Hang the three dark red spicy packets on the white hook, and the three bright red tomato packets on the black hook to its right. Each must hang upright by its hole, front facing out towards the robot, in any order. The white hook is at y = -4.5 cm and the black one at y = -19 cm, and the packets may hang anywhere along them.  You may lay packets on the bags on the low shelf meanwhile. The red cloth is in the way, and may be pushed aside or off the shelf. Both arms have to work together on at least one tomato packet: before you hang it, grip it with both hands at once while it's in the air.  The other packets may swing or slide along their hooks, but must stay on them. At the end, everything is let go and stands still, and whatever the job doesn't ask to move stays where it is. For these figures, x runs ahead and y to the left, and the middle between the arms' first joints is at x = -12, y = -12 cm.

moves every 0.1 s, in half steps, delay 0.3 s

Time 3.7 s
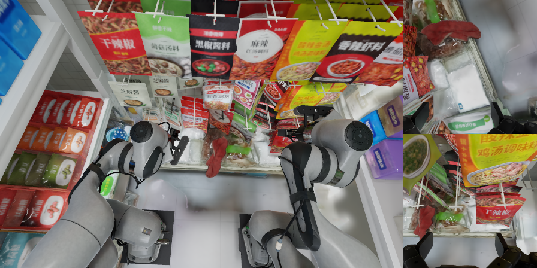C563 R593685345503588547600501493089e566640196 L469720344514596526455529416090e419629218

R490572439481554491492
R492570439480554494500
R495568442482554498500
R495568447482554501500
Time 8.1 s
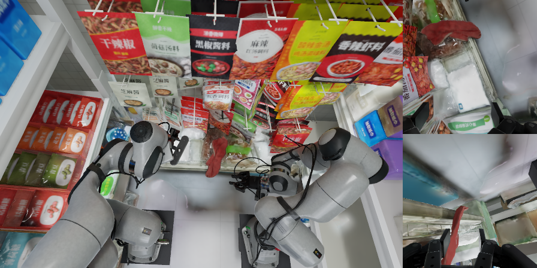C563 R545805328415545526458470414046e624658310 L469720344514596526455529416090e419629218

R468504530505518509500
R472502526504516507500
R475500523504514507500
R479498522504514507500
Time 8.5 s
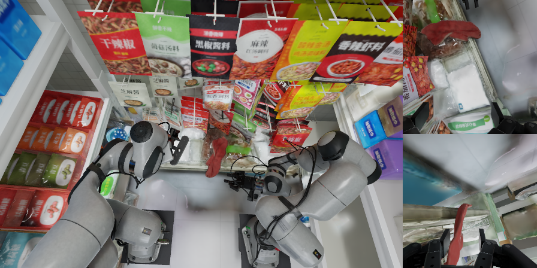C563 R539808332414540533453468417046e628668312 L469720344514596526455529416090e419629218

R481498521505512506500
R482498519505512506500
R484496518505512506500
R490494515504510504500
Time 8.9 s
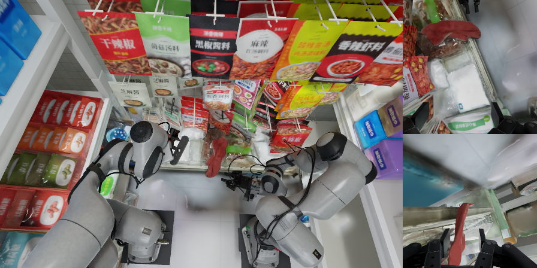C563 R535809334415537537451467419046e629673313 L469720344514596526455529416090e419629218

R492494512503510503500
R497492511504508502500
R498490510504508502500
R498488510504506502500
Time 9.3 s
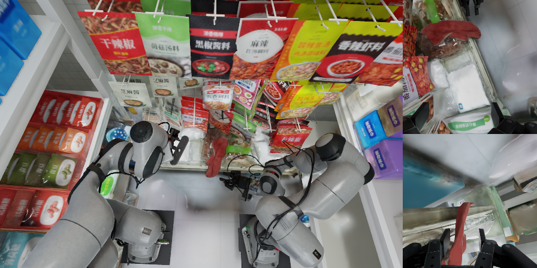C563 R533810335415535539449467420046e630676313 L469720344514596526455529416090e419629218

R498488510503506500500
R498490507
R499492501
R499494496
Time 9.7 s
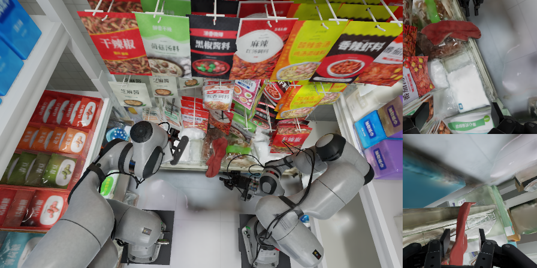C563 R533810336415535541448467421046e631676313 L469720344514596526455529416090e419629218

R499496493
R497498494
hold
hold
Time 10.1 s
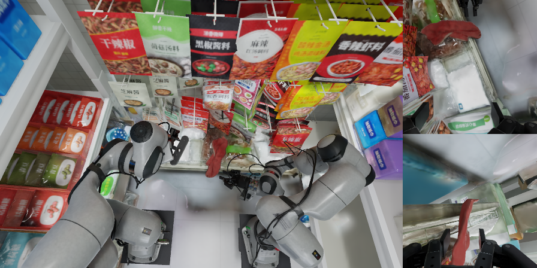C563 R533809337416534543447468422046e632677312 L469720344514596526455529416090e419629218

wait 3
R485510511500500500495
R468518521500500500495
R452526531
R439536535
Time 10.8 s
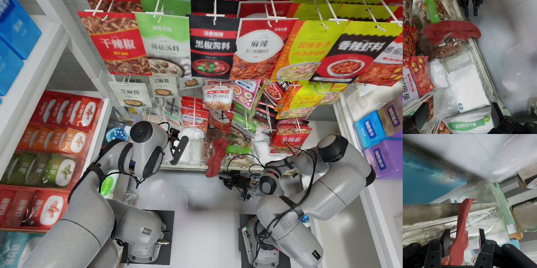C563 R532809337416534543447468422045e632677312 L469720344514596526455529416090e419629218

R432544536
R431548537
R450542525499496499460
R468534516499496499460
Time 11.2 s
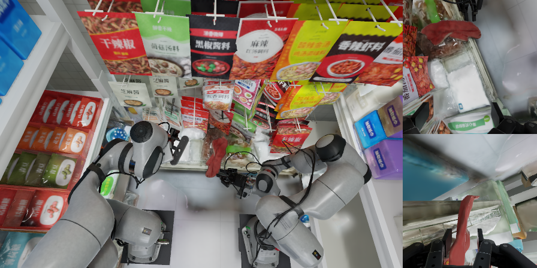C563 R527809341417533545445468423041e630679314 L469720344514596526455529416090e419629218

R487526507499496499462
R498520504500498497479
R501516504500498497486
R500514503499498499486
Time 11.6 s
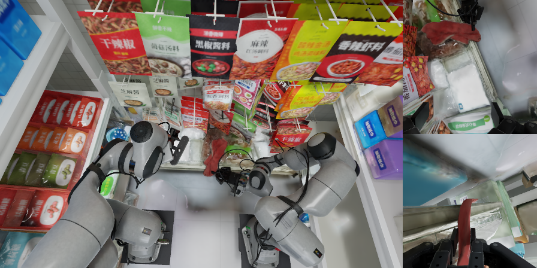C563 R520813344416533543447467422018e627685318 L469720344514596526455529416090e419629218

R499512501499498499486
R497512500
R497510500
R499508501
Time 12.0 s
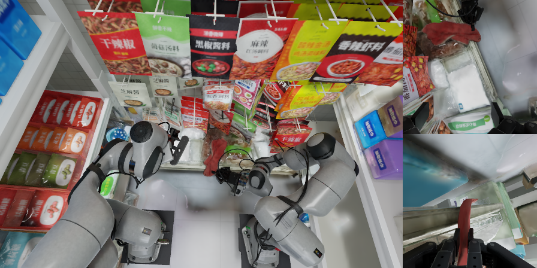C563 R520814344416534543447468422015e627686319 L469720344514596526455530416090e419629218

R500506500
R487502474500492500490
R474498448500482500490
R462496426500476500490
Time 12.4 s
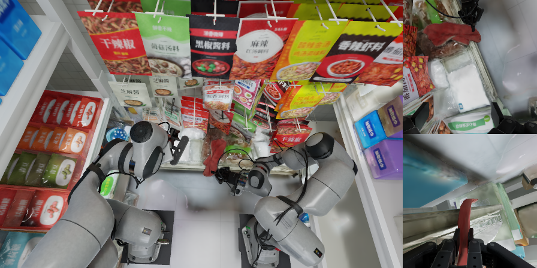C563 R519815344416534542447468421015e626686319 L469720344514596526455530416090e419629218

R451488409501468501490
R446482400501466501490e464488526
R446478397503466503490e462486524
R447476396503466503490
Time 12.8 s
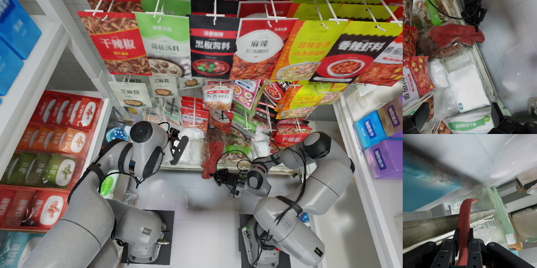C563 R516816340414535537452468419015e624687321 L469720344514596526455530416090e419629218

R449474395503464503490
R453474396503464503490
R472472423503474503540
R486472447503484503540
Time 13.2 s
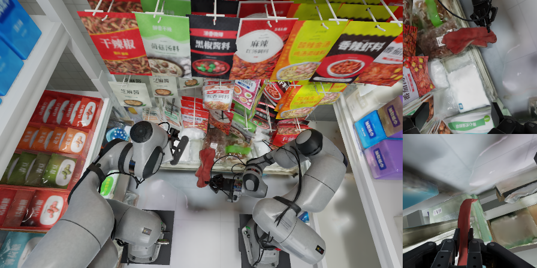C563 R508816327410536523465467413015e618687325 L469720344514596526455530416090e419629218

R511460471505492506540
R529450481507498507540
R558422498511502509529
R584392514515508513515
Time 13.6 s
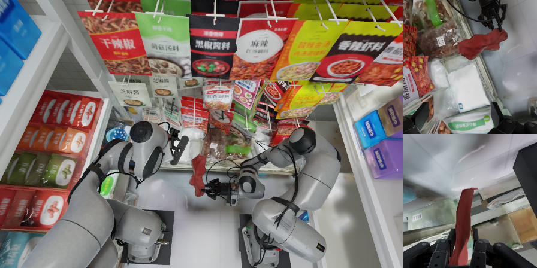C563 R503816317408536513475467409036e614687328 L469720344514596526455530416090e419629218

R605368525518512516500
R587386517514510512500
R589382513511510512500e538374429
R555406498505506509500
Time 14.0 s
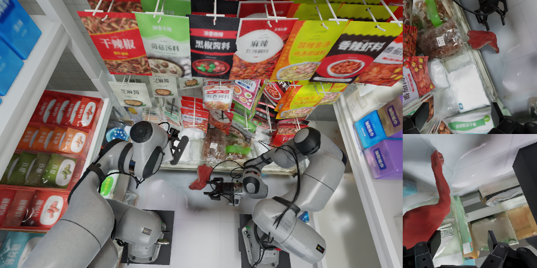C563 R508811319407532515475471408071e617683325 L469720344514596526455530416090e419629218

R530426488503500509500
R511446482500498506500
R499458479498496507500
R498464480498496507500
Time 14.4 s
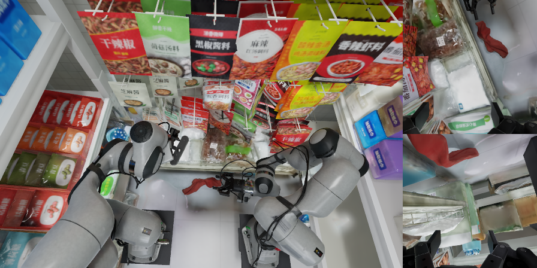C563 R520801324407529523470476408071e624672317 L469720344514596526455530416090e419629218

R499466482498498507500
R503470486
R507476490
R509484497
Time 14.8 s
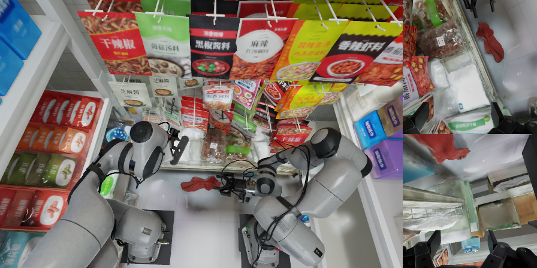C563 R520798323406527522471476407071e624669316 L469720344514596526455530416090e419629218

R508492500
R506500503
R501504501
R499506501
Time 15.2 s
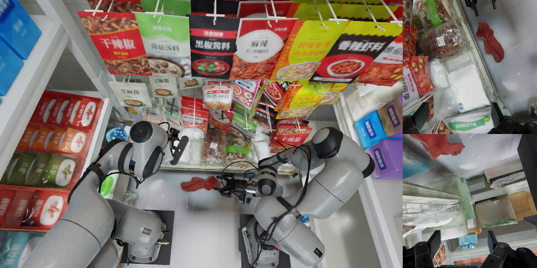C563 R521795321406526521472475407071e623666315 L469720344514596526455530416090e419629218

R496506501
R494506500
R494506500
R494506500
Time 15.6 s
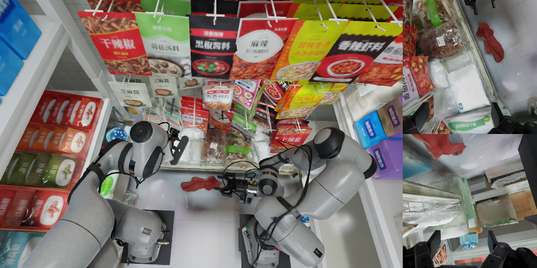C563 R522794321406526522471475408071e624665314 L469720344514596526455530416090e419629218

R494506500
R496506501
R497504503
R498504504
R500504506
R501504504
hold
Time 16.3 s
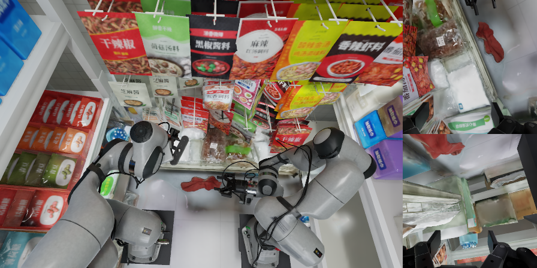C563 R521794321406526522472474408071e624666315 L469720344514596526455529416090e419629218

hold
hold
hold
hold
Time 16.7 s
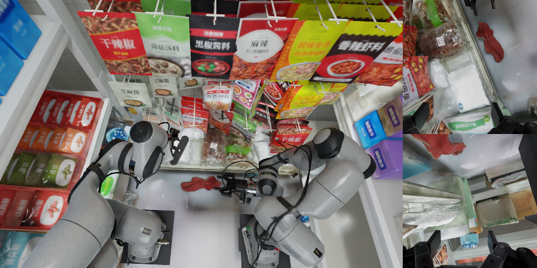C563 R521795322406526522471474408071e624666315 L469720344514596526455529416090e419629218

R483468529501506501500
R469436561503514503500
R457408592504520504500
R456388606504524502500
R461378605503526500500
R465376598503526500500
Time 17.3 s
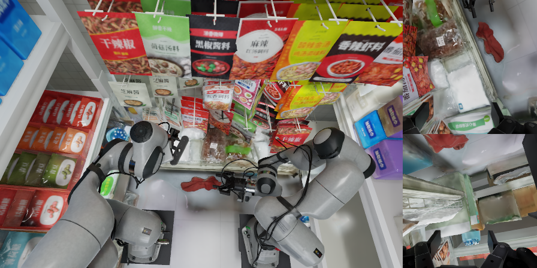C563 R518791326406523525469475408071e624665314 L469720344514596526455529416090e419629218

R474376595504528502500
R481378594506530503500e441390457
R495386595513536505465e452408460
R505392594520540506465
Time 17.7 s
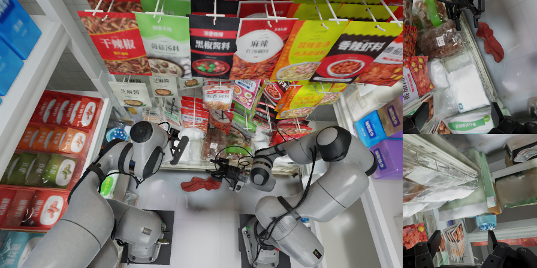C563 R509776344409519538458477412071e620656312 L469720344514596526455529416090e419629218

R518404584525542507467
R525416577531542507485
R533424573531542507500
R535430573532544508500
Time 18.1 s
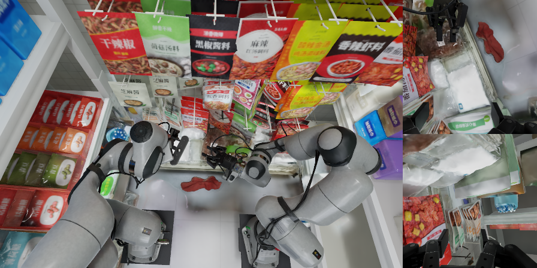C563 R506759360417511554445481419043e615647309 L469720344514596526455529416090e419629218

R533432573531544510500
R528434575532544511500
R527438576531544512500
R528440580531544512500
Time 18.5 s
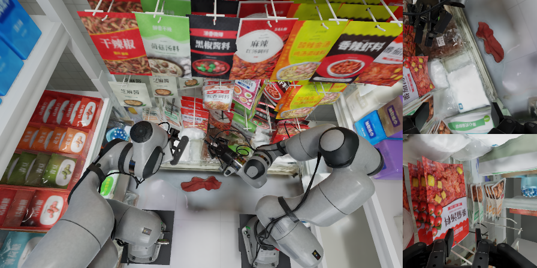C563 R510748372428496570431493428036e615646308 L469720344514596526455529416090e419629218

R520462563519534509500
R511484541511522506500
R502500523503512503500
R499502514499508501500e493506510
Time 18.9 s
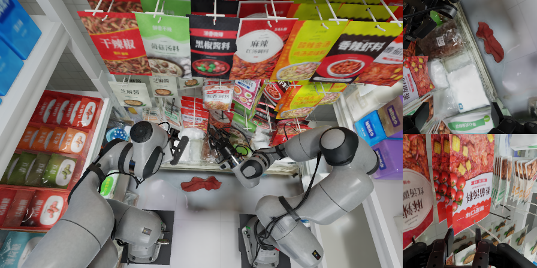C563 R514737381444479580418500442036e618652311 L469720344514596526455529416090e419629218

R500502508e487496507
R500502508
R496502504
R494500500
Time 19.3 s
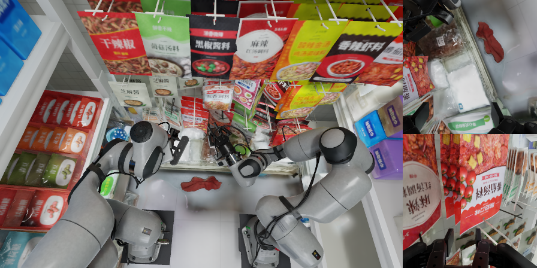C563 R515736385449475582415500447036e621657312 L469720344514596526455529416090e419629218

R494498500
hold
hold
hold
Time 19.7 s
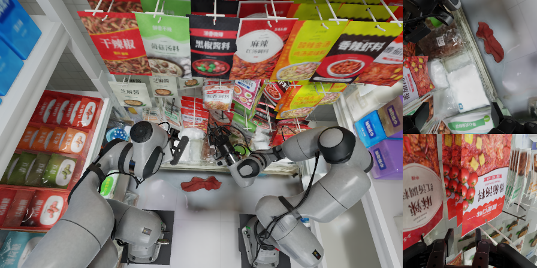C563 R515736385451476584414499449036e620657313 L469720344514596526455529416090e419629218

R503498500
hold
hold
hold
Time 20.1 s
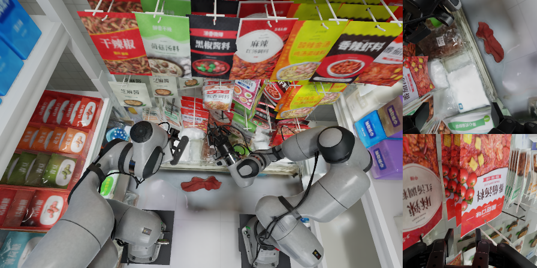C563 R515736385451476584414499449036e619657313 L469720344514596526455529416090e419629218

hold
hold
hold
hold
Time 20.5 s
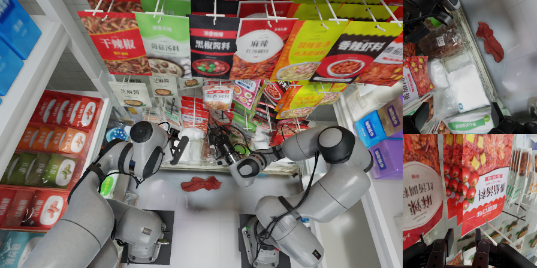C563 R515736386451476583414501449036e619656313 L469720344514596526455529416090e419629218

R492502515
R486502532
R480504549
R472502561
R474502551
R480502535
R462504527
